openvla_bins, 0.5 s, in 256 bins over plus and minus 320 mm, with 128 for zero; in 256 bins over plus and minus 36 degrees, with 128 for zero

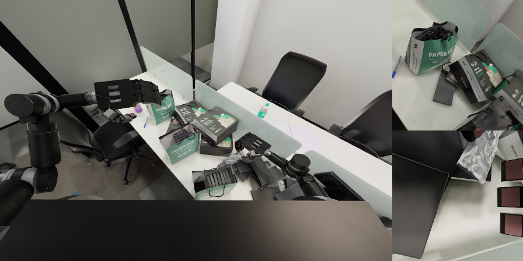R 324 165 941, -88 32 35, 18 -45 87, 57, tips -29 91 161, -23 151 177, -30 172 152, -28 190 124. L -281 -101 659, 58 70 43, -52 72 -47, 102, tips -30 -94 162, 21 -202 202, 16 -227 177, 15 -245 146. Base. Camera 947, 0 -59 -81

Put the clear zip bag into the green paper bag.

129 129 129 126 128 127 175 128 128 128 135 137 136 137 139 137 136 139 136 128 128 128 128 128 128 212 128 128 128 128 128 128 128 128 128 128 128 128 128 128 128
